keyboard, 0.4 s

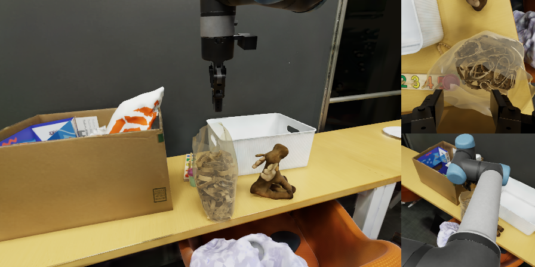R 39 99 516, -1 98 19, 0 19 -98, 44. Camera 420, -1 34 94, 100 4 0

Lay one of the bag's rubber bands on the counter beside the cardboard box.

> a2 f26 w2 k2 e8 j1
